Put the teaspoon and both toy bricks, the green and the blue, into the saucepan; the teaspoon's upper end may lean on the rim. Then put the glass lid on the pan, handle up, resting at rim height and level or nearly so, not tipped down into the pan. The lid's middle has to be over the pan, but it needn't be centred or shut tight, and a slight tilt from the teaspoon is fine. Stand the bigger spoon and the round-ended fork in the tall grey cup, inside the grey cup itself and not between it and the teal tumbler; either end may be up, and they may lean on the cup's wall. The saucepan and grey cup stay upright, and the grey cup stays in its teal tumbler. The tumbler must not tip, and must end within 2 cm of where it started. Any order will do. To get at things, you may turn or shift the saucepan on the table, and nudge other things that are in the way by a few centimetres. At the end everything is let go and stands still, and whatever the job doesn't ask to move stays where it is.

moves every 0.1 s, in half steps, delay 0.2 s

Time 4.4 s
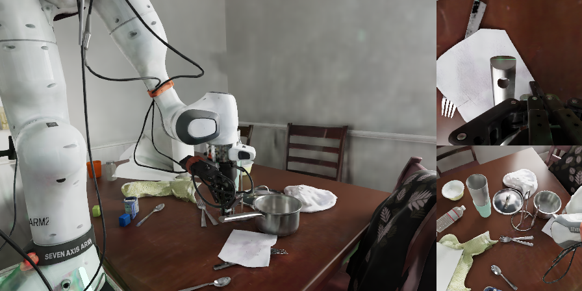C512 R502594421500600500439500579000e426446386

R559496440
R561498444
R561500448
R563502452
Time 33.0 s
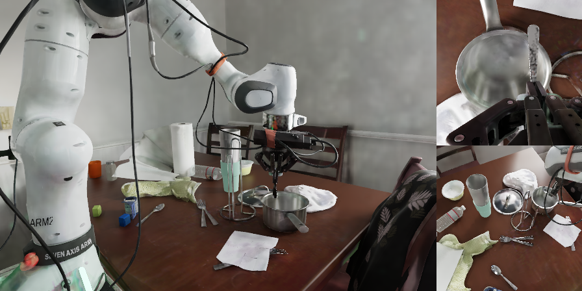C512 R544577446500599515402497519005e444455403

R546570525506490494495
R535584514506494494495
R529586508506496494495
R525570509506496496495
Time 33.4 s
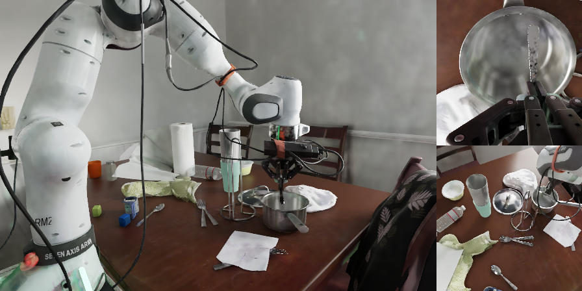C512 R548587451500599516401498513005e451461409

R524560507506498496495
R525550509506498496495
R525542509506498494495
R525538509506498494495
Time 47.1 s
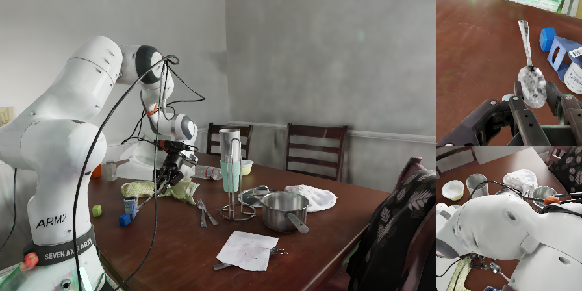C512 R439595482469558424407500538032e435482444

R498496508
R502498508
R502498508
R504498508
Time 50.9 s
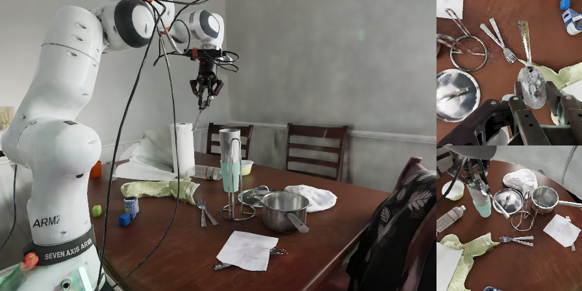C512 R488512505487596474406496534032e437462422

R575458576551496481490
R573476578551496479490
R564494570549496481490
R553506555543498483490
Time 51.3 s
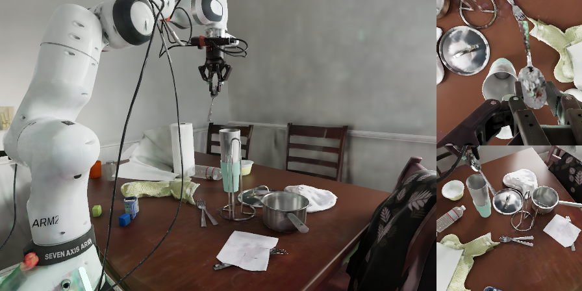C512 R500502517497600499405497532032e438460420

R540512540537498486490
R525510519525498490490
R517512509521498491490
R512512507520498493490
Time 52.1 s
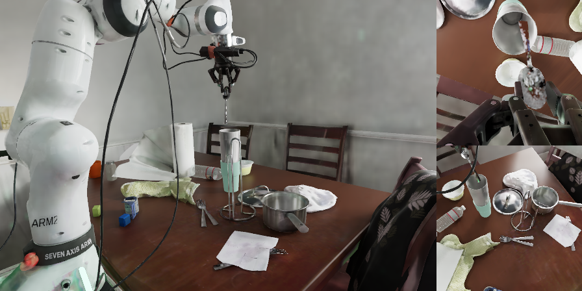C512 R509505529506597524405499530032e436457415

R510510499514500493490
R510510499514500493490
R506506496512498495490
R504502492508498498490
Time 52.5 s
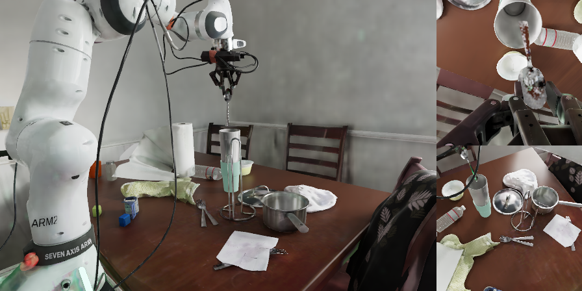C512 R511507531508595529405499530032e436456414

R503498490506498498490
R503496490506500498490
R501496490506500496490
R501496490506500496490
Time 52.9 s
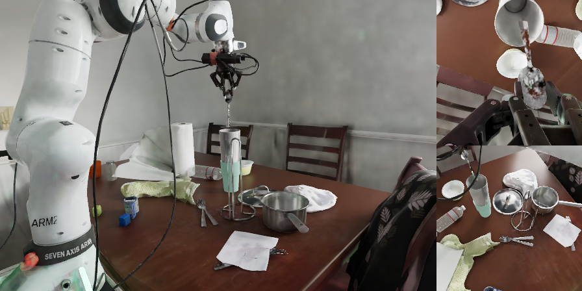C512 R511508532508595530404499529032e435456413

R499498490
R497502490
R498504494
R500504498
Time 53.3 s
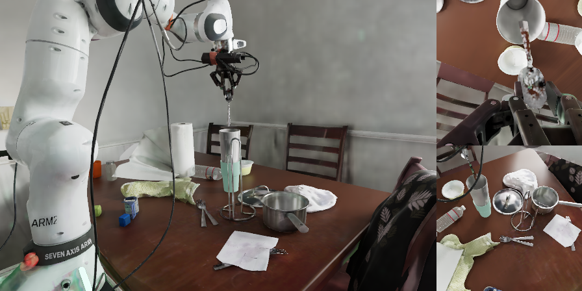C512 R511507531510594532404500529032e434455412

hold
R502502504
R502500504
R502500504
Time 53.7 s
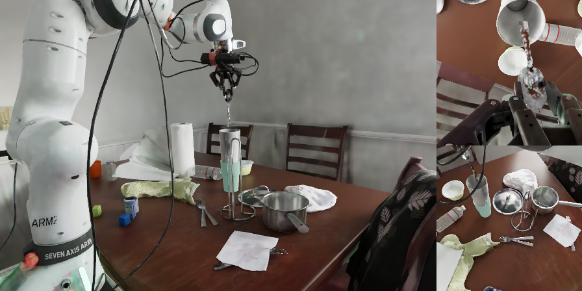C512 R511508530510594532404500529032e434454411

R502500504
R502500504
R502500504
R502500504
R502500504
R504518504
R506538502
R504568502
R502590500
R500586498
R498590496
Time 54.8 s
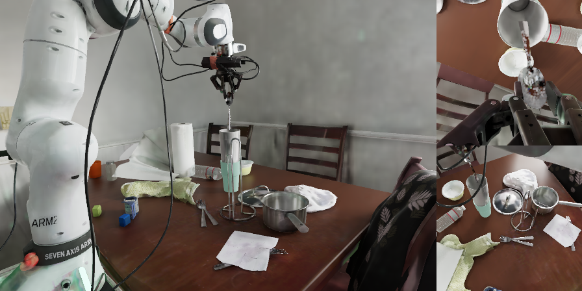C512 R512514530510594532404500529032e434455412

R496590496
R494578496
R494584496
R492586498
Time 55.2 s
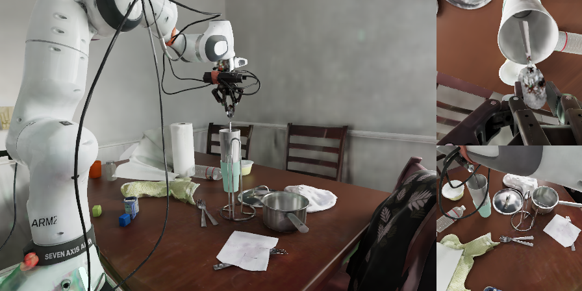C512 R513528530510594532405500530032e435455413

R492578498
R490574501
R490564503
R488554503
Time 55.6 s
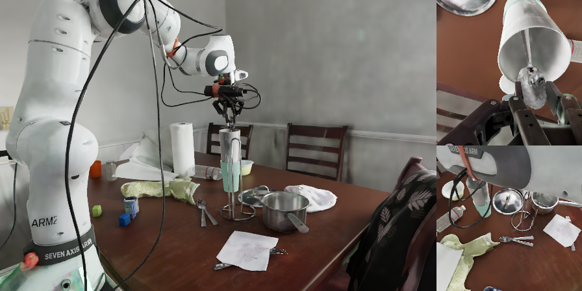C512 R513540530510594532405500530032e436456414

R488546503
R488538503
R488530505
R490520505
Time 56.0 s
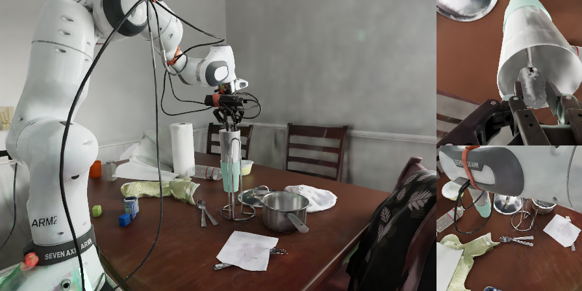C512 R513547529510594532405500530032e437457415

R490518505
R488518505
R488522505
R488522505
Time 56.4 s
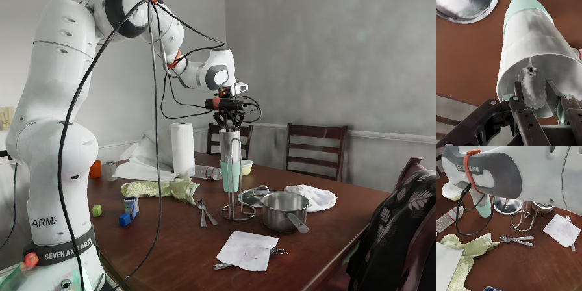C512 R513550529511594532405501530032e437458416

R488520507
R488516507
R488510507
R488506507
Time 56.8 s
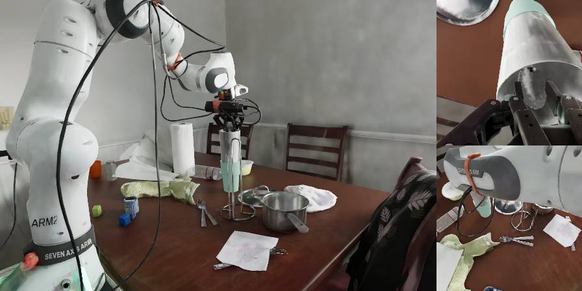C512 R513552529511594532405501530032e438458416

R488504505500498502514
R488504505500498502509
R490504505500498502509
R494504502
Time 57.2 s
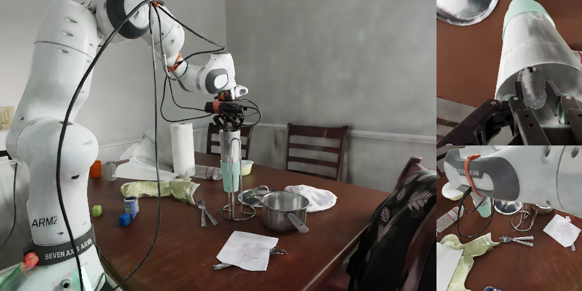C512 R512552530510594532405500530037e438458417

hold
hold
hold
hold
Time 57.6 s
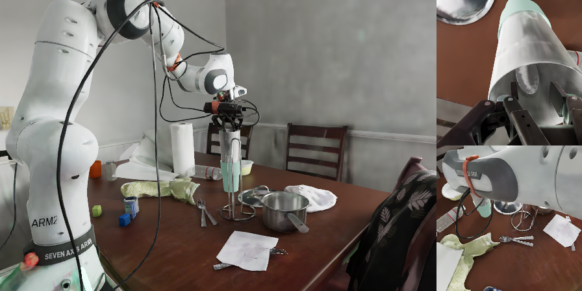C512 R511553530510594532404500529041e438458417

hold
hold
hold
hold
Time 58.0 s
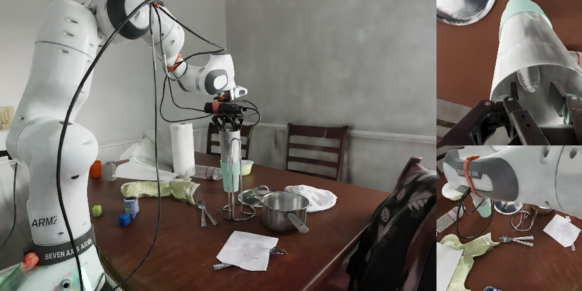C512 R512553530509594532404500529041e438458417

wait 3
R500450500
R500400500
R477394481498500500500
R453404459494500502500
R432430440490500503500
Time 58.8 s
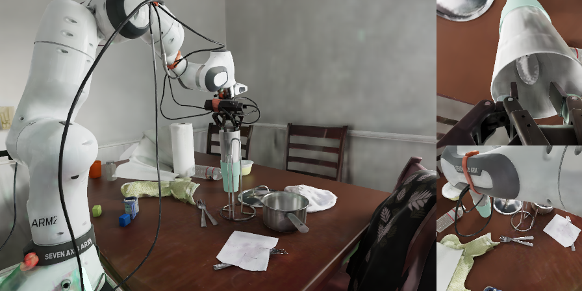C512 R512545531510594533404500528041e436457415

R420462429486502503500
R411482421484504503500
R409494417484504503500
R409500413484504503500
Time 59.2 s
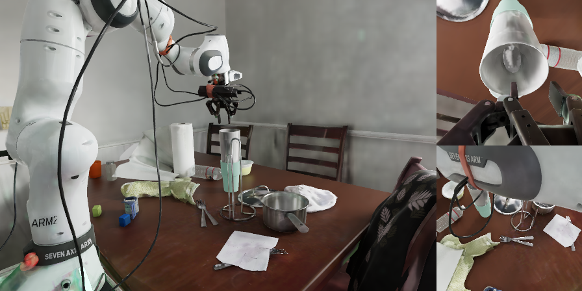C512 R501537524507595530404499526041e430452407

R411502411484504501500
R413502411484506501500
R413508413486506501500
R415512415486506501500
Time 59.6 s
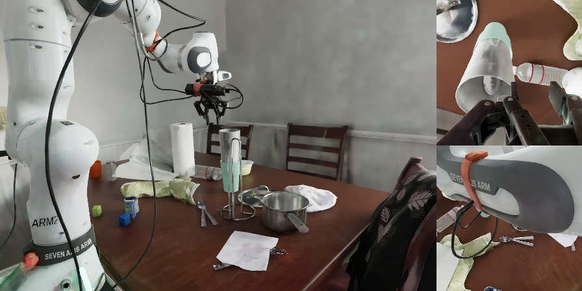C512 R489538515504597524403498526041e424448400

R417518415486504499500
R419524417486504499500
R419530419486506499500
R421534423486506499500
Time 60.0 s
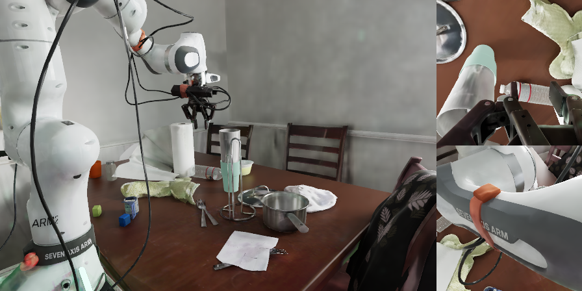C512 R479541507503598520403498525041e418446394

R425540426486506499500
R428544428486506499500
R432548432486506499500
R436552436486506499500
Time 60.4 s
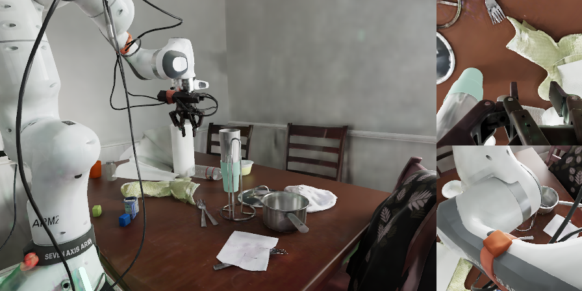C512 R467548499501599514403497525041e414445389

R438554440486506499500
R441556443486504499500
R443556447484504499500
R445558449482506499500
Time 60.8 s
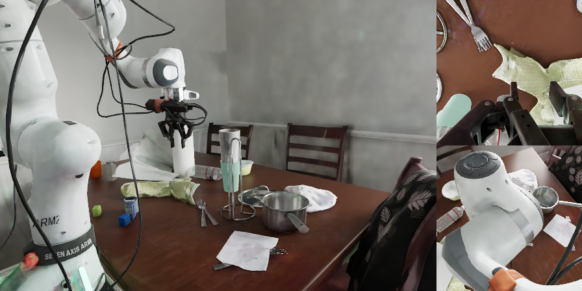C512 R457557491498600506403497525041e411445387

R445558451482506497500
R445558449478506499500
R443558449474506502500
R443560449470506502500
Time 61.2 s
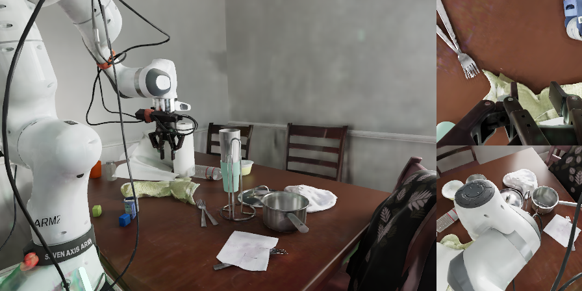C512 R448566484496600497403497526041e411445387

R443558449466506504500
R441556449464504504500
R441554449464504504500
R441552449468504502500
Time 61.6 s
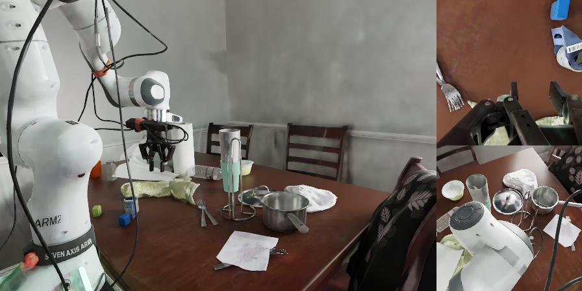C512 R437577476491598481404496527041e412446392

R443552451470504500500
R443550451472504500500
R443552449476504499500
R447548453482504497500
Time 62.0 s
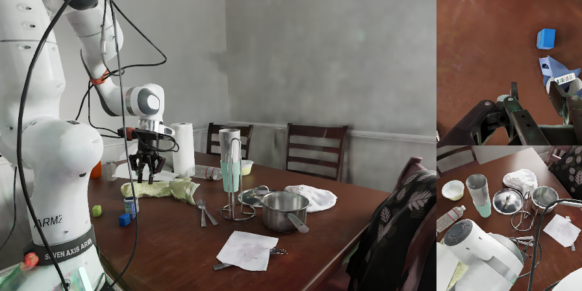C512 R428584470488595470404496527041e414447397

R453542457486506497500
R462534466490506497500
R473526478494506496500
R477522485498506494500
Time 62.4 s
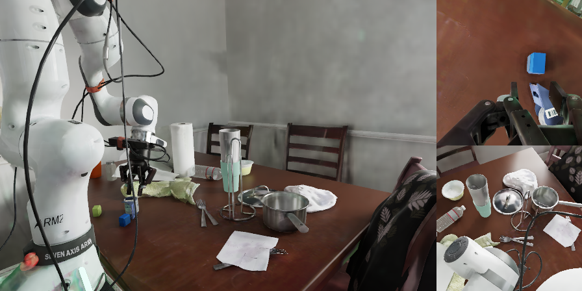C512 R421591463487592462404497527041e415448401

R479520489500506494500
R479518489500506494500
R481516489500506496500
R483514491500506496500
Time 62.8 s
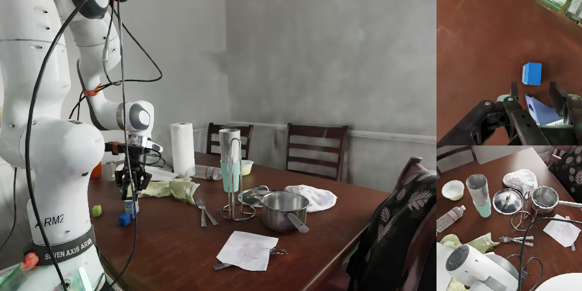C512 R418594461487591461404498527041e415448403

R486514493500506496500
R486514493500506494500
R486512495500506494500
R490508497500506494500
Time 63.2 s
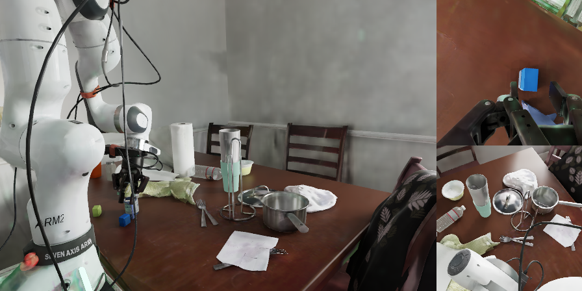C512 R416596459487591460404498527041e415448403

R492506498500506496500
R496504500502506496500
R496502500502506496500
R498502500502504496500
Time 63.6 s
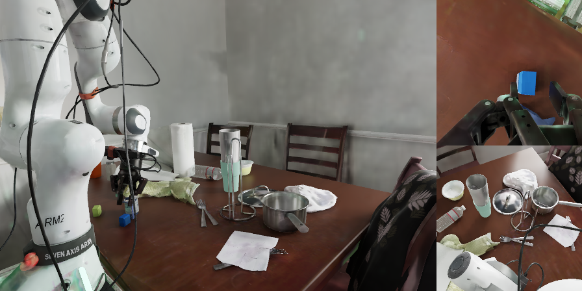C512 R415597459487591460404498527041e415448404

R498502500500504494500
R498500500500504496500
hold
hold
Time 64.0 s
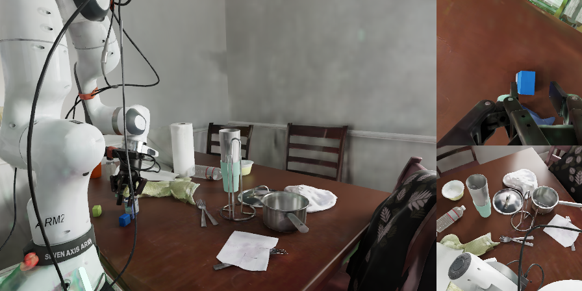C512 R414597459487591460404499528041e415448404

R506500500
R506500498
R506498498
R504498498
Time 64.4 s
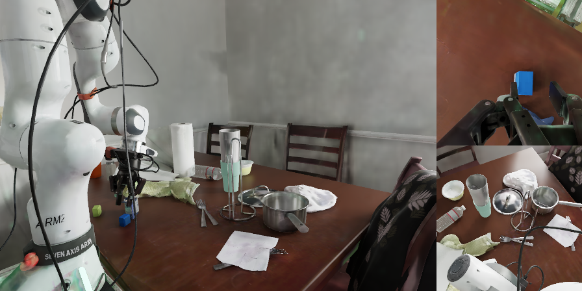C512 R414597459487591461404499529041e414448404

hold
hold
hold
R506520496500504498500
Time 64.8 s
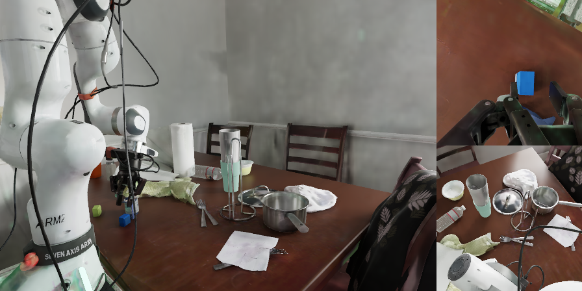C512 R414597459487591461404499529041e415449404

R507542490500510498500
R503562486500510500500
R499574484498506500500
R495568488
R494556494
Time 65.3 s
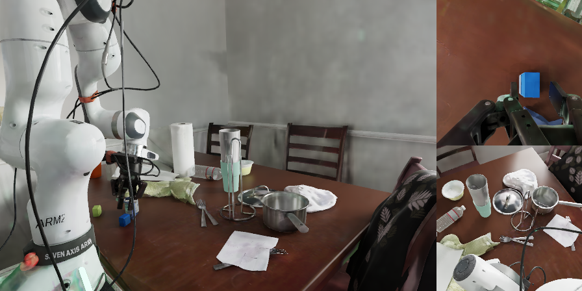C512 R415603457487592462405500532041e416449406

R494540500
R496526502
R498516506
R498510506
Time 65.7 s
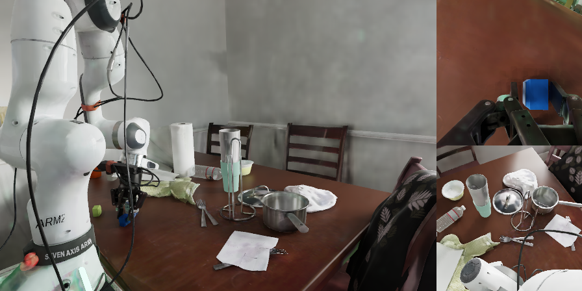C512 R414609455487591461405500533041e418451411

R498506506500502500460
R498506506500502502460
R498506506500502502462
R498506504498502502471
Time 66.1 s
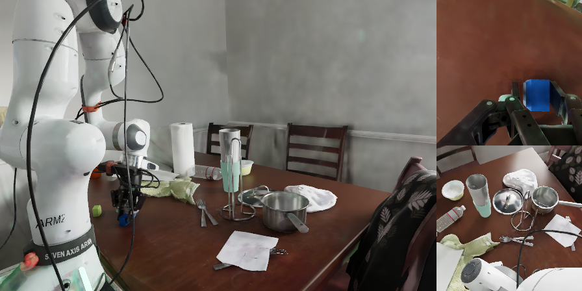C512 R415610455487591462405500533029e419452412

R498506504498502502477
R498506504498502502477
R498506504498502502477
R498506504
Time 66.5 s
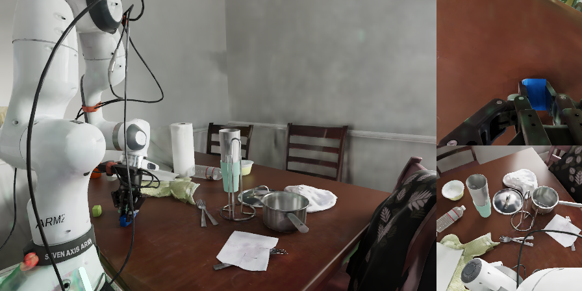C512 R415610456487591462406500533023e418451411

R498506504
R498506504
R498506504
R498482504
R498458504
R498410504
R498364500
R498376498
R498406494
R495444486
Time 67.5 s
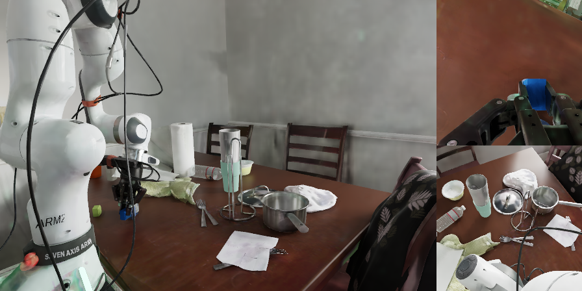C512 R415599458486591461406501535023e416450406

R491472481
R491488483
R495494488
R500496496
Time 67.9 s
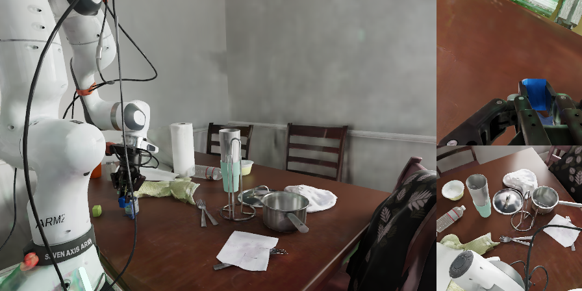C512 R414593457486591461406500534023e413447399

R502496500
R504498504
R502498504
hold
